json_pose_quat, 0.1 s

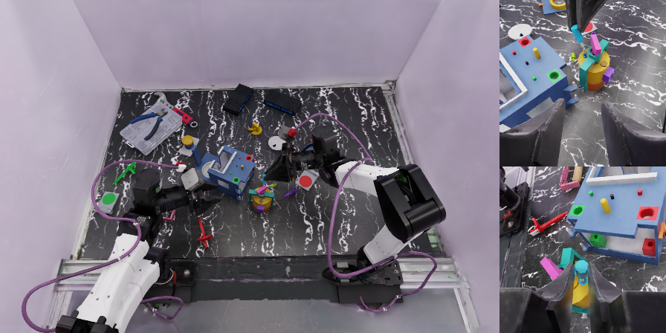R 267 -16 141, 0 98 -20, 91 -8 -40, 13. L 187 133 185, 39 -90 -20, -92 -40 -1, 35. Camera -178 29 962, 50 1 -87, -1 -100 -1
{"right": {"position": [0.267, -0.016, 0.141], "rotation": [0.531, -0.651, -0.419, -0.345], "gripper": 0.013}, "left": {"position": [0.187, 0.133, 0.185], "rotation": [0.343, 0.647, -0.428, 0.530], "gripper": 0.035}}

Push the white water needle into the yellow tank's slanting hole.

{"right": {"position": [0.267, -0.015, 0.139], "rotation": [0.531, -0.647, -0.422, -0.348], "gripper": 0.000}, "left": {"rotation": [0.343, 0.646, -0.428, 0.530]}}
